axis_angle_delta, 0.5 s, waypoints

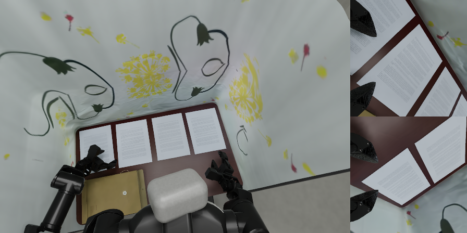R 327 -247 113, 76 9 -64, 59 -51 63, 59. L 393 373 75, 48 -38 -79, -62 -78 0, 92. Camera 70 -3 1301, 41 -2 -91, -8 -100 -1

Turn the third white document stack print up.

done
